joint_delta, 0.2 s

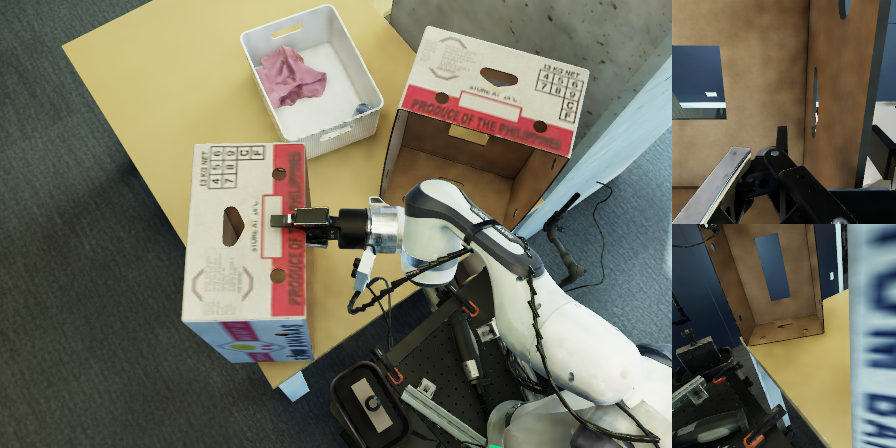R joints -13 -13 19 -135 121 123 -43, 600 220 516, 62 78 1, -2 0 100, 60. Camera 241 366 1509, 28 -22 -93, -61 -79 1

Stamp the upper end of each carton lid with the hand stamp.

R485460477458475463518500
